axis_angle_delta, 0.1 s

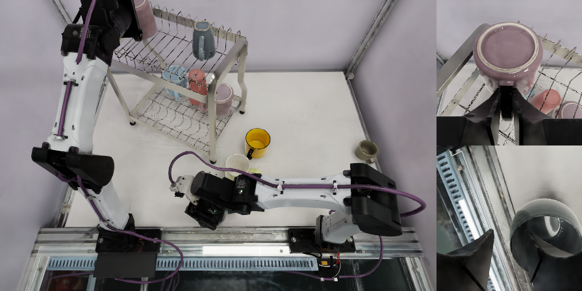R 55 62 91, 0 58 -81, 93 -30 -21, 40. L 505 245 437, 96 2 -29, 3 -100 2, 14. Camera -126 2 848, 50 2 -87, 0 -100 -2

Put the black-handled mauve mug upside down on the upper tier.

right position: -0.5 -0.3 -1.5; rotation: -0.54 0.61 -0.58 1.6; gripper: 4.0
left position: 1.0 -0.5 -0.7; rotation: 0.73 -0.68 -0.04 2.6; gripper: 0.0
